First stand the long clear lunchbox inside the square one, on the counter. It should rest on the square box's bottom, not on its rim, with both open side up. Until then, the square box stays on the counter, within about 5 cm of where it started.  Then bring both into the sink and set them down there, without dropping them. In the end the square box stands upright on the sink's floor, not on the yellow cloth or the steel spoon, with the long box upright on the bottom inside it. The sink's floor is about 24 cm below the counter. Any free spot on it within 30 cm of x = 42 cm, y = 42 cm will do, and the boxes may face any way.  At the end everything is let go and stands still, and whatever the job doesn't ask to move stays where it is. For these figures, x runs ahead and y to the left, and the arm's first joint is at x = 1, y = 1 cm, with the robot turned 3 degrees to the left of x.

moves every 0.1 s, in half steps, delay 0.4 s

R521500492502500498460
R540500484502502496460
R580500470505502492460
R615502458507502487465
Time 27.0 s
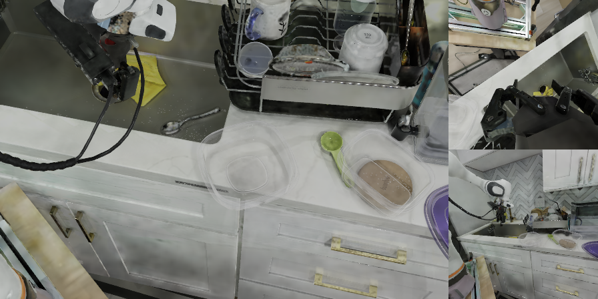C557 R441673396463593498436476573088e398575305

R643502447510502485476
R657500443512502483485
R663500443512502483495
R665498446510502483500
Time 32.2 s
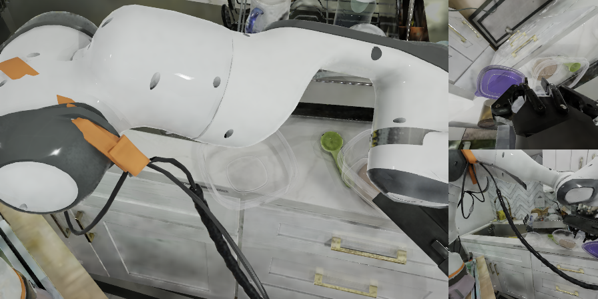C557 R581687349510594534434481573041e458595327

R500504500
R496504502
R494502503
R492498503
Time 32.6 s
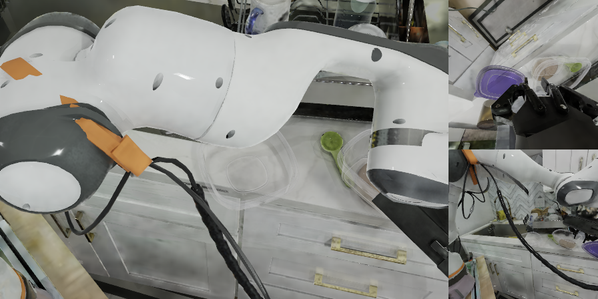C557 R581688350510594534434481573041e458596327

R492494501
R494492499
R496494498
R498496498
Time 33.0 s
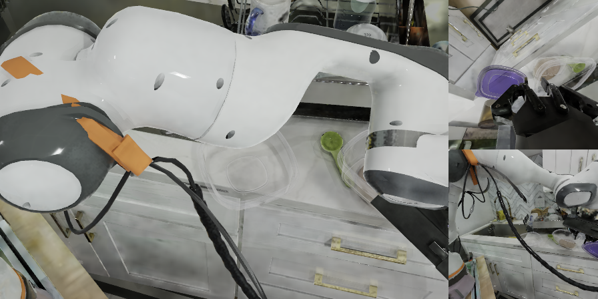C557 R582689349512594533434482573041e458596327

hold
hold
hold
hold
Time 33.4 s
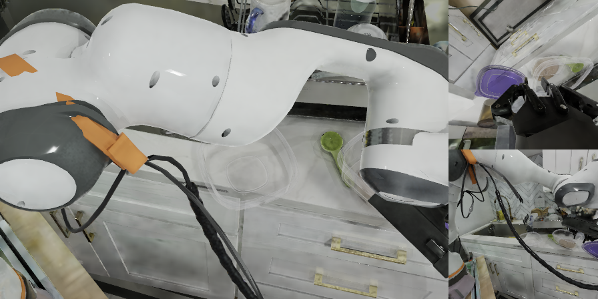C557 R581688350512593533434483573041e457595327

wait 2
R502502500500500502460
R502502498500500502460
R502502498500500502463
R502502498500500502473
R502502500500500502483
